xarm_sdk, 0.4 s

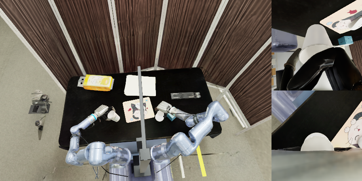R 320 -188 152, -27 25 -93, 70 71 -1, 56, tips -19 88 126, -34 132 142, -31 78 86, -48 80 77, -59 83 58. L 342 209 133, -32 -75 -58, 85 -49 17, 66, tips 10 87 126, 27 145 142, 27 83 82, 38 88 64, 54 84 56. Camera -151 17 1374, 50 -1 -87, -7 -100 -2
right.set_servo_cartesian([319.5, -188.1, 151.6, -179.7, -21.5, 135.5])
right.set_gripper_position(482)
right.move_thumb(-19.1, 87.9, 125.8)
right.move_index(-33.6, 132.1, 142.1)
right.move_middle(-30.8, 77.7, 86.1)
right.move_ring(-47.6, 79.6, 77.4)
right.move_little(-58.6, 82.6, 57.6)
left.set_servo_cartesian([342.3, 209.1, 133.0, 163.6, 53.0, 46.9])
left.set_gripper_position(559)
left.move_thumb(9.8, 86.9, 125.8)
left.move_index(27.1, 145.4, 142.0)
left.move_middle(27.0, 83.4, 82.5)
left.move_ring(37.8, 87.7, 63.6)
left.move_little(54.5, 83.8, 55.6)

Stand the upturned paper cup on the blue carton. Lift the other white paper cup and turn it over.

right.set_servo_cartesian([334.9, -236.0, 161.3, -179.7, -20.3, 136.4])
right.set_gripper_position(448)
right.move_thumb(-19.1, 87.7, 126.1)
right.move_index(-33.6, 132.2, 142.1)
left.set_servo_cartesian([352.6, 208.9, 147.5, 157.0, 61.2, 44.1])
left.set_gripper_position(527)
left.move_thumb(9.9, 86.1, 126.5)
left.move_index(27.1, 146.0, 141.9)
